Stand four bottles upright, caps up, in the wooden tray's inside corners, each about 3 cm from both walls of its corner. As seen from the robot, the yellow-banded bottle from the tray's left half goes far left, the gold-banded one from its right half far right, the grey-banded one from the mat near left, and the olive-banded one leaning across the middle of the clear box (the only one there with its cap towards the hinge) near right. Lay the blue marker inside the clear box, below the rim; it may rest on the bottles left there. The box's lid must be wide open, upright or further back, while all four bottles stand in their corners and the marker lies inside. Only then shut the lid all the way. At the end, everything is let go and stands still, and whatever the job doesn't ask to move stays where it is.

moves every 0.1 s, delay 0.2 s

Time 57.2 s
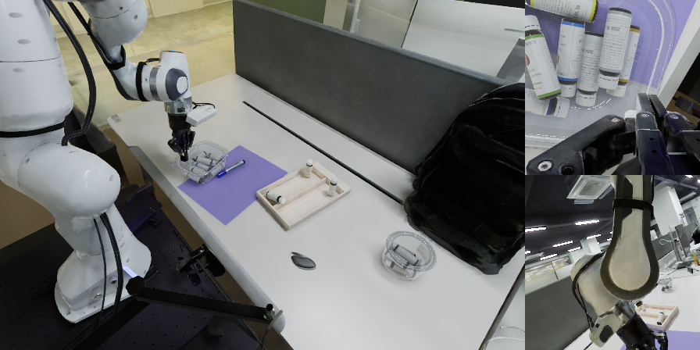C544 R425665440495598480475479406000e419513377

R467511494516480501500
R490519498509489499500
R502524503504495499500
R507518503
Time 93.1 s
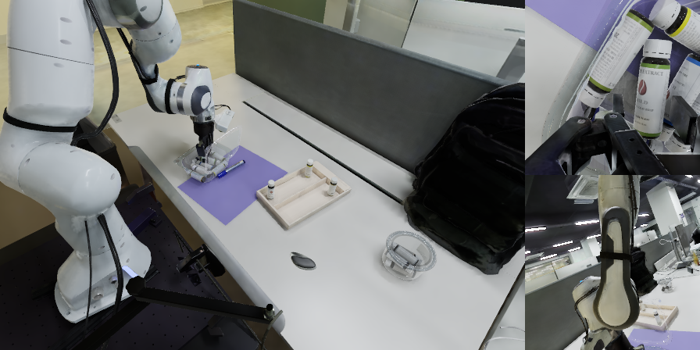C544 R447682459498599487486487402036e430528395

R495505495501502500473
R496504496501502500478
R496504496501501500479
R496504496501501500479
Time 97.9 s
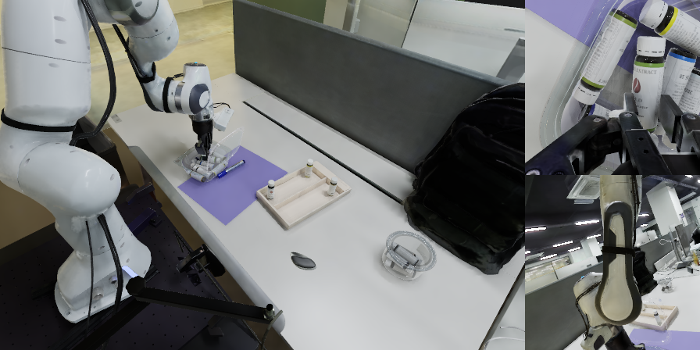C544 R447680458498599489484489402021e429525392

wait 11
R499489499
R498478496
R499454495
R501432495
R505411492500502499490
R509398489501504499490
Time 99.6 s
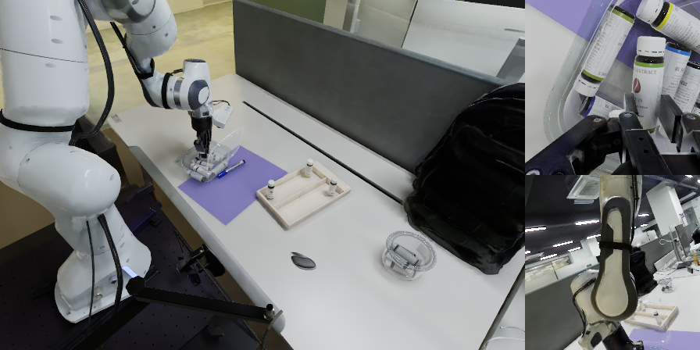C544 R446673459497599488484488402021e427521388

R511392483501506498490
R512392477501507498490
R517398466501511497490
R522404457501515497490
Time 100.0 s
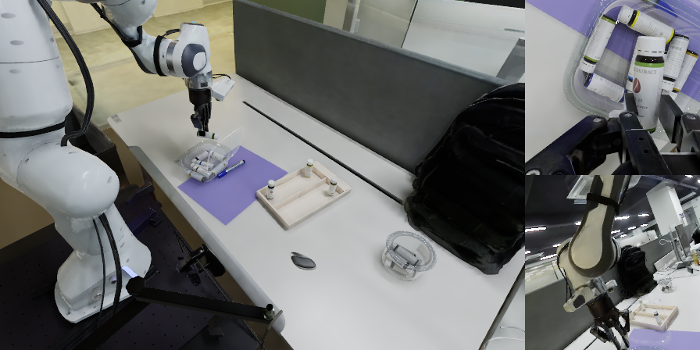C544 R449643458497599488478487403021e420511372

R533425441501523495490
R542443429501530494490
R548472418500535494490
R550493414500537494490
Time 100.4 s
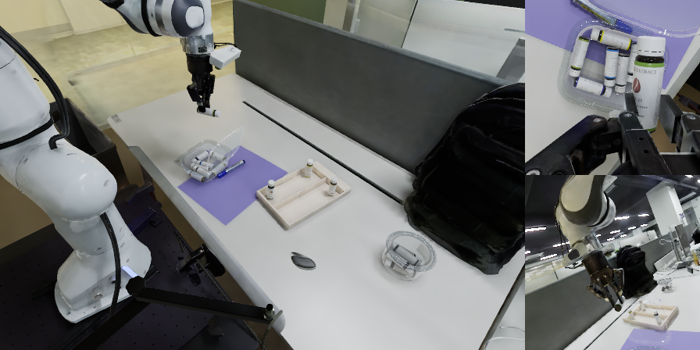C544 R458617446498599488461488409021e412505355

R548517415500537493490
R547533419500537493490
R545550427501534491490
R543561433501531491490
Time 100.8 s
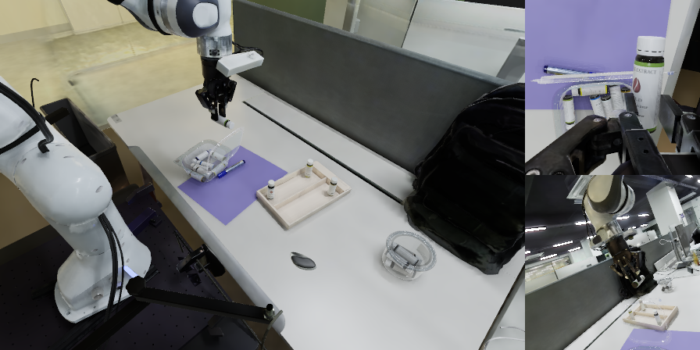C544 R472617422496599488431489429021e407504344

R539572438500528491490
R537580443500526492490
R535588446499525493490
R533592446499525494490
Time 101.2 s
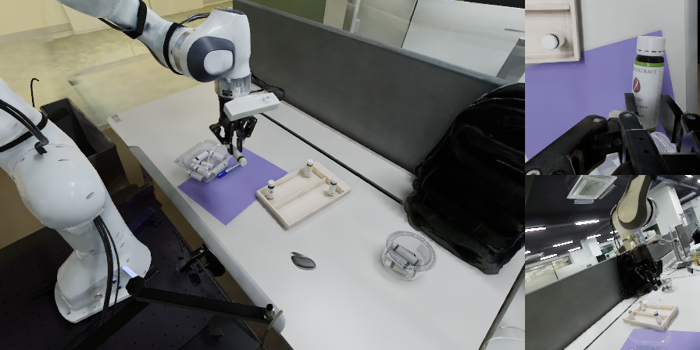C544 R484635403498600490412494453021e411504345

R537591454499523495490
R542588462499520495490
R534580476499514496490
R526574487499509497490
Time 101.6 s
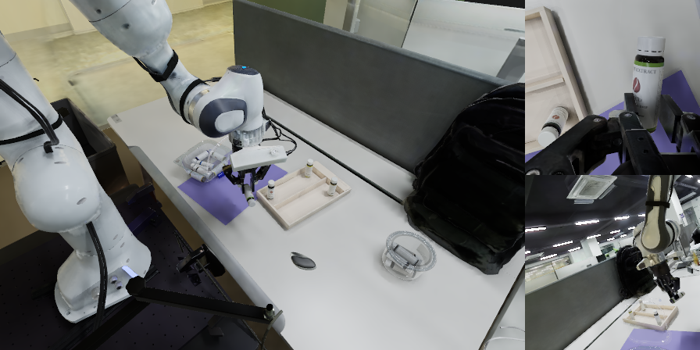C544 R492659388499600491403497475021e427507354

R517559497499504497490
R512546501499502497490
R510533502
R508523502
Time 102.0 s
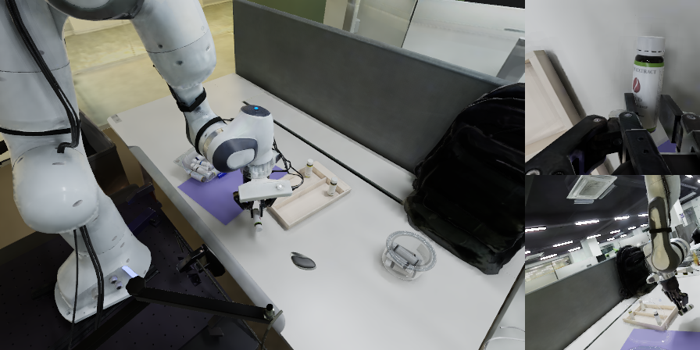C544 R497678384499599490402497483021e444515364

R507516502500500497490
R506512502500499497490
R503509500500499497490
R499507499500499497490
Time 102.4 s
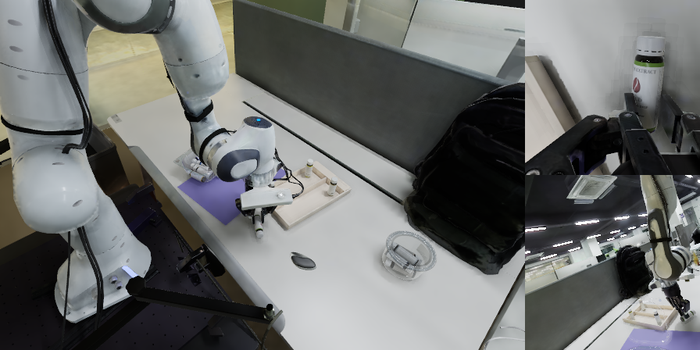C544 R497683384499599489401497483021e449519367

R499505499500500497490
R499505499
R499505499
R499505498
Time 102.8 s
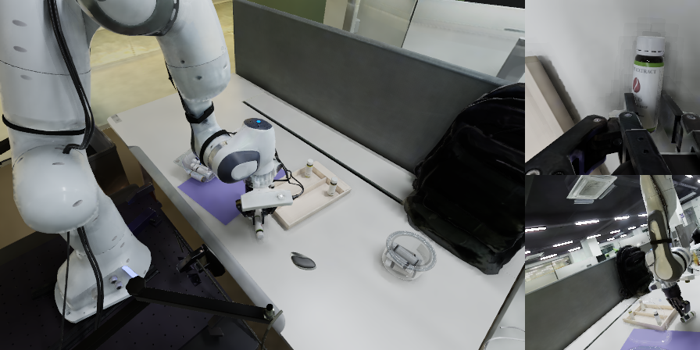C544 R497684384499599489401497483021e450520368

R499505499
R499505499
R499505499
R499505499
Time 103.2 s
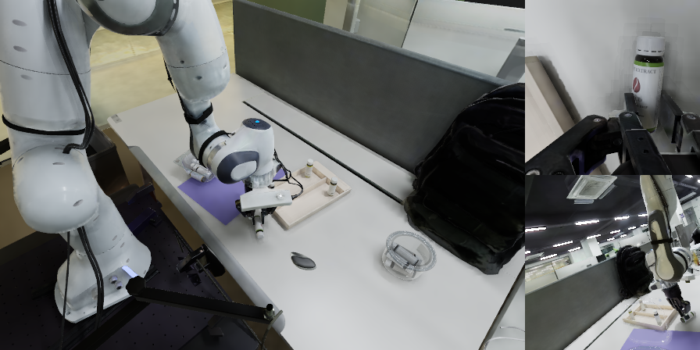C544 R497684384500599490401498483021e450520368

R499505499
R499505499500499498532
R499505499500499498532
R499505499500500499532
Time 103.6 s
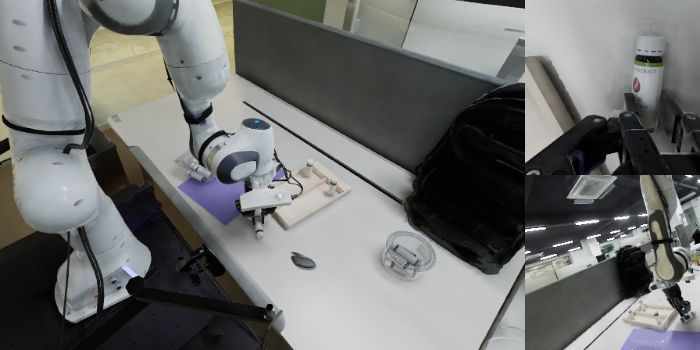C544 R497684384500599490401498483021e450520368

R499504498500500499523
R500502498500500499515
R501500498500500499506
R501498499
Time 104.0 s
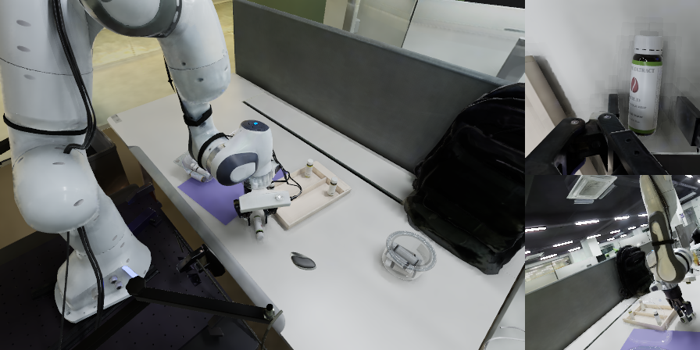C544 R497686384501599489401499483052e450521369

R500498500
R500498500
R500498500
R500498500
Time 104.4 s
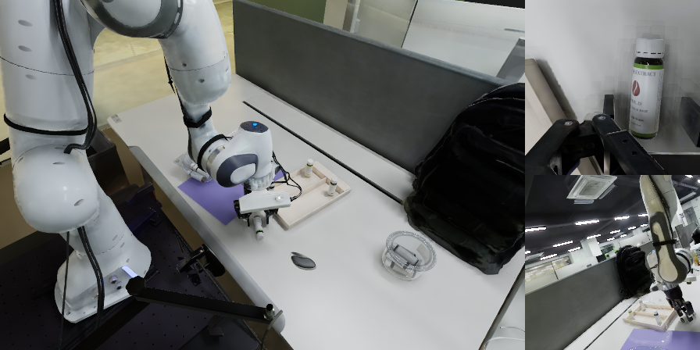C544 R497686384501599489401500483052e451520367

R500498500
R500498500
R497488497502500500500
R494477494504500501500
R495477490513500502500
R496478486520500504500
R499484484526500504500e516492409
R502489483530500504500e522502392
R509492490533499504500e525515380
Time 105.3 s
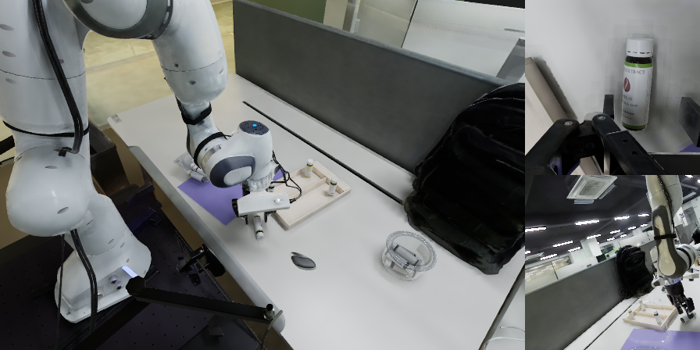C544 R496681382499600501401499484052e451518357

R516494498537499504500e525528369
R515495503541500504500e519540358
R513496506544501505500e510552349
R513495509538501503500e505548373
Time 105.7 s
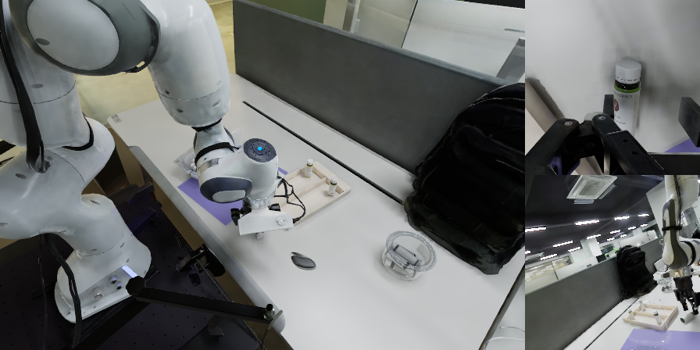C544 R495680376494598519401497483052e454519334

R514493513530501502500e501541402
R516492516522501500500
R514493520513500499500
R510493521508498499500
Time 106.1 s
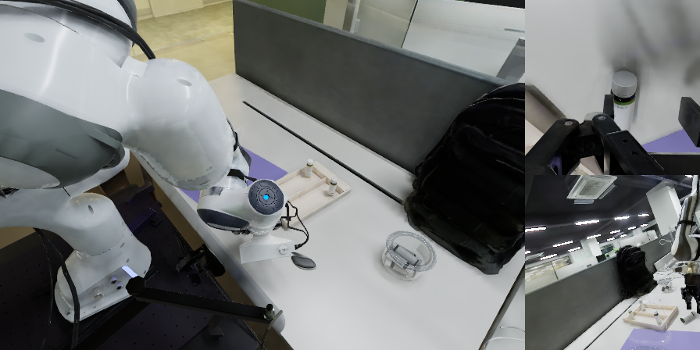C544 R496681373492590544401498486052e456526310

R509493517505497499500
R509494512504497499500
R507496507503498500500
R504498503
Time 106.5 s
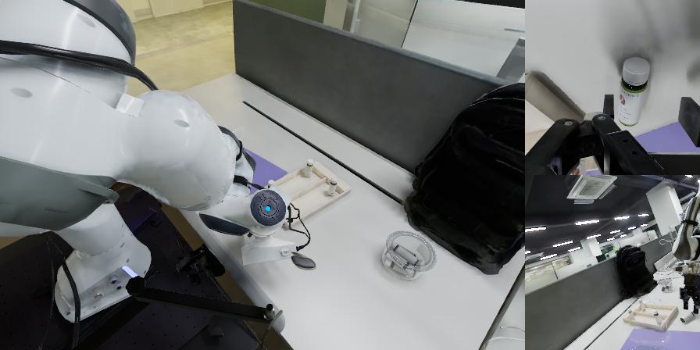C544 R497679378492587548401500484052e456530304

hold
hold
hold
hold
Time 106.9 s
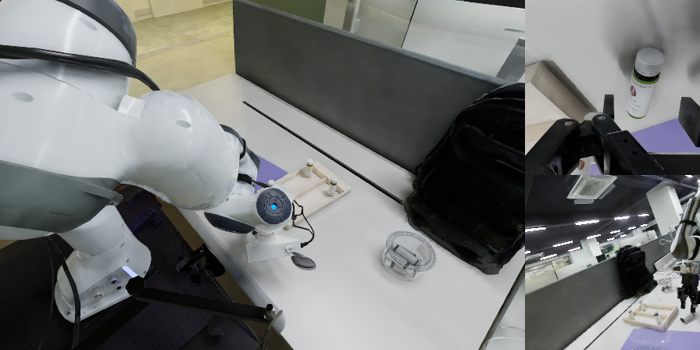C544 R499679379491587549402500483052e456530304

hold
hold
hold
hold
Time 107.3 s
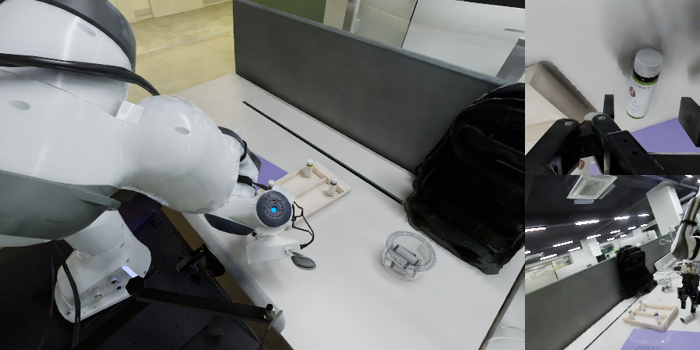C544 R498679379491586550401499483052e456531303

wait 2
R498494495504510499500
R496487492509519499500
R500482492513526499500
R504481494516528499500
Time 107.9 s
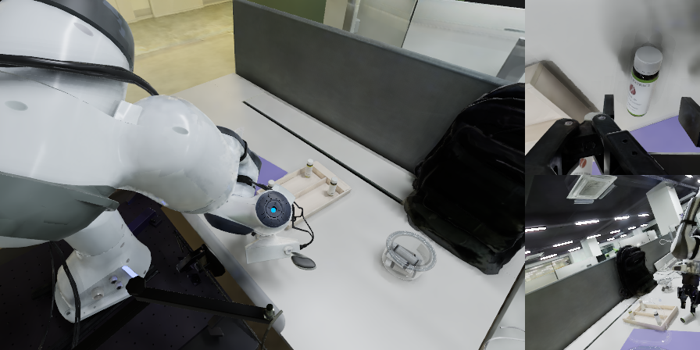C544 R498677378494585552401499489052e454532299

R506486499513521499500
R506491505509513499500
R505496508505507498500
R503498508502503498500
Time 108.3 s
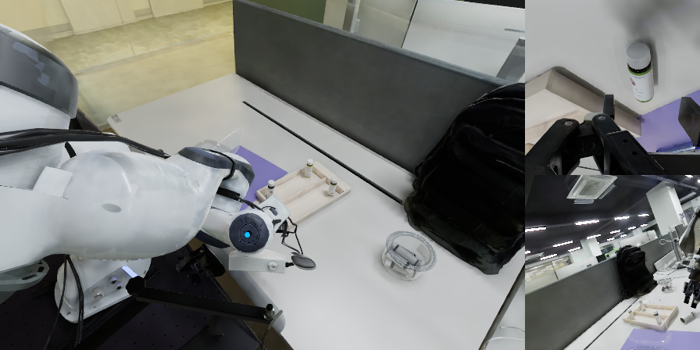C544 R499673375506578563401499511052e446535288

R502499506
R501500503
hold
hold
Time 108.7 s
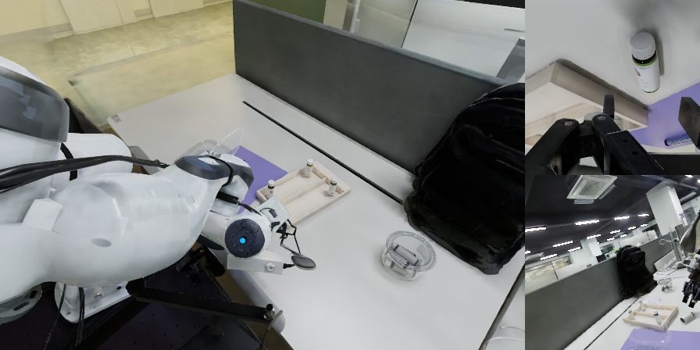C544 R500673377508576564401500513052e445538284

hold
hold
hold
hold
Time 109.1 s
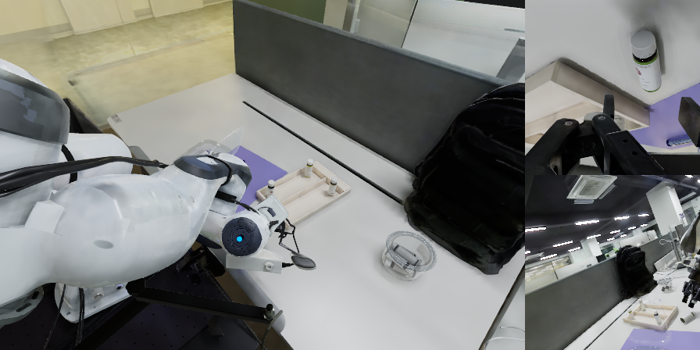C544 R499673377509576564401500513052e445538285

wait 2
R502501501494492500500
R504501503489484500500
R500501500484476500500
R496502494480471501500
R496501487483477500500
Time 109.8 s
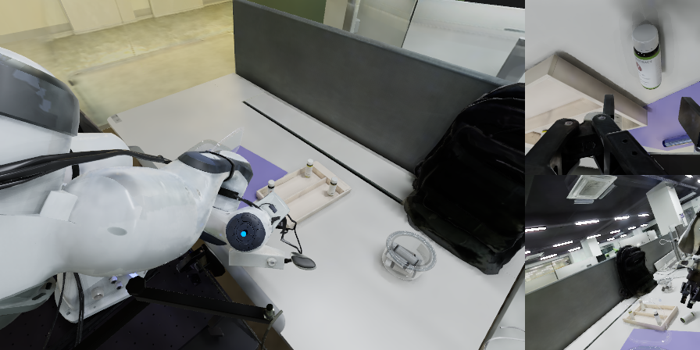C544 R500673380504578562400501505052e448536290

R497501482486485500500
R498500481491492501500
R497502482494496502500
R497502485496497502500
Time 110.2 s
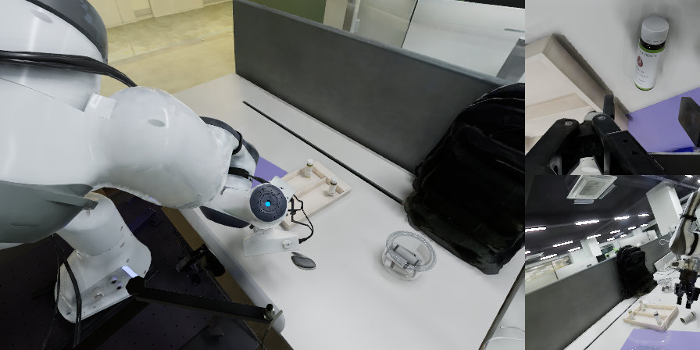C544 R499672381495585552401502487052e452528301

R497502488497498502500
R498500491497498502500
R499499494
R500498497
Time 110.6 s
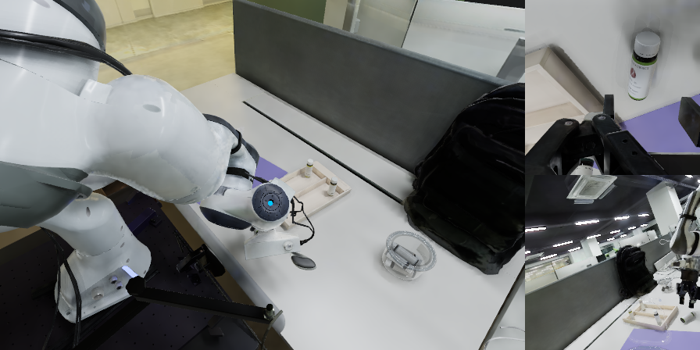C544 R499673378493586550401500485052e451526303

hold
hold
R500500503
R500500503
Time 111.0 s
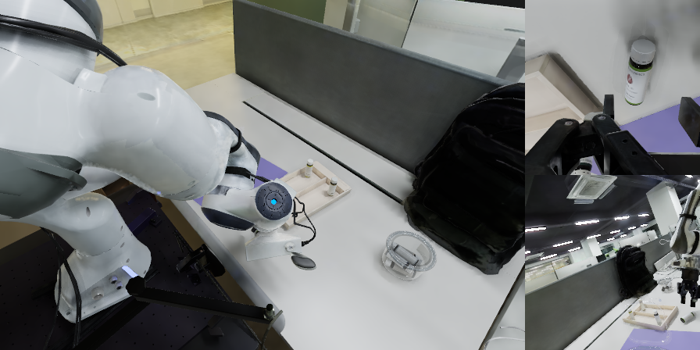C544 R499673376492587548401499484052e450525304

R500500503
R500500503
R500500502
hold
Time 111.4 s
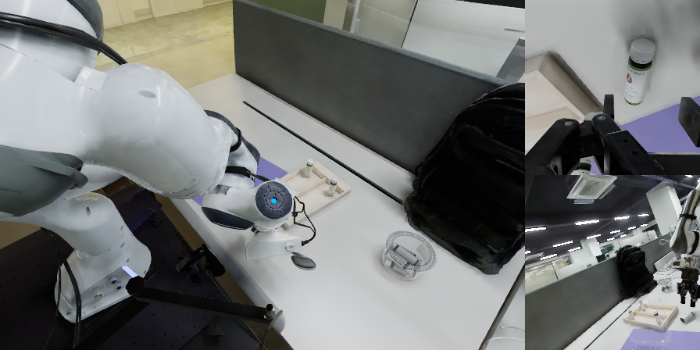C544 R498673377491587548401499484052e451525305

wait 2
R504511504
R506522507
R507531509501501499500
R506536511
R504534511503501499500
R503530508503501499500
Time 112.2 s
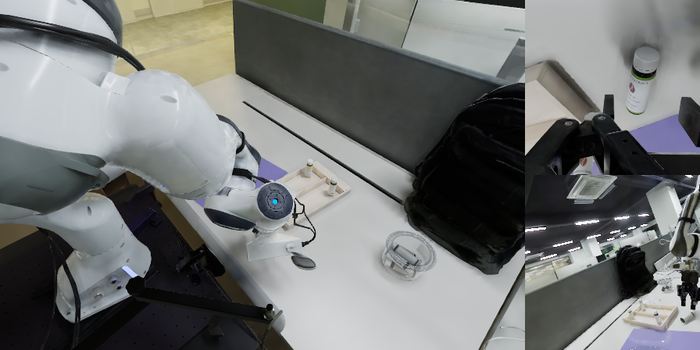C544 R499678378491588547401499484052e456528306

R503523506503501499500
R504518503
R500512500
R497509498
